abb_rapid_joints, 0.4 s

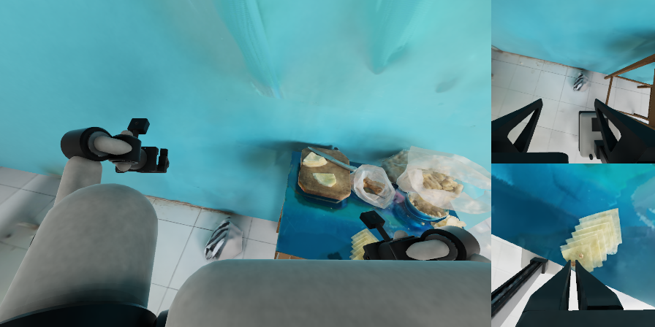R joints 53 61 40 -149 73 72 17, 266 -287 42, 24 6 -97, 22 -98 -1, 7. L joints 9 36 29 -133 64 86 19, 481 345 197, 58 1 -82, 1 -100 0, 89. Torso joints 671. Base. Camera 63 61 633, 70 0 -72, 1 -100 0
T_ROB_R: MoveAbsJ [53.2,61.4,39.9,-149.4,72.7,71.8,17.3], vmax, fine, tool0;
T_ROB_R: g_MoveTo 7.3;
T_ROB_L: MoveAbsJ [8.7,36.4,28.8,-132.8,63.6,85.9,19.4], vmax, fine, tool0;
T_ROB_L: g_MoveTo 89.2;
Set_torso [671.0];
Set_base [0.0,0.0,0.0];

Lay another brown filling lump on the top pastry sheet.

T_ROB_R: MoveAbsJ [53.2,61.0,39.3,-149.4,71.8,71.9,17.4], vmax, fine, tool0;
T_ROB_R: g_MoveTo 5.7;
Set_base [-0.2,0.0,0.0];
